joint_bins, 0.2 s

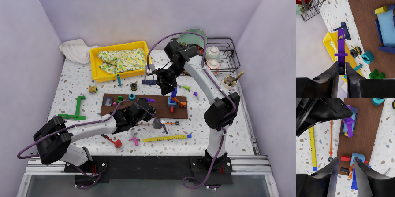R joints 27 112 116 -85 -35 -64, 305 -63 210, -15 57 -81, 99 11 -11, 28. L joints -58 83 46 0 -20 79, 284 20 144, 68 -45 -57, -45 36 -82, 12. Camera -159 8 966, 49 -1 -87, 0 -100 1

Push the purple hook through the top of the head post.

121 122 127 129 135 136 83 136 132 141 116 144 119 0
